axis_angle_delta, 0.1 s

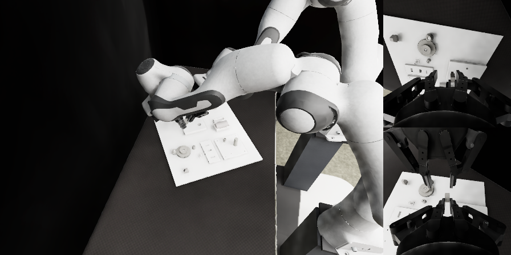R 615 -36 109, 42 41 -81, 69 -72 0, 11. L 643 14 122, -25 -22 -94, 69 -73 -1, 44. Camera 407 676 890, 18 -63 -75, -96 -27 0

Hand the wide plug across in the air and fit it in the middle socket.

right position: -2.0 -0.3 0.4; rotation: -0.73 0.67 -0.10 1.2; gripper: 0.0
left position: -1.5 -1.2 -0.1; rotation: -0.80 0.25 0.54 1.1; gripper: 4.4
